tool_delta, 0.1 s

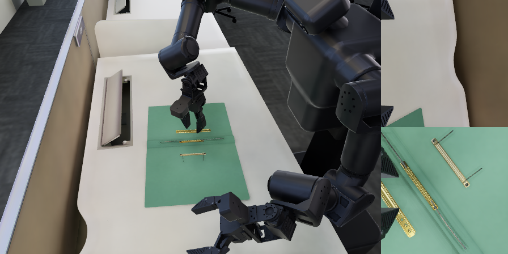R 12 778 794, 3 100 8, -85 -1 52, 43. L -10 720 335, -81 58 9, 11 0 99, 108. Camera 833, 0 70 71, 100 0 0

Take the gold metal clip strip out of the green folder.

R491507498500503530496
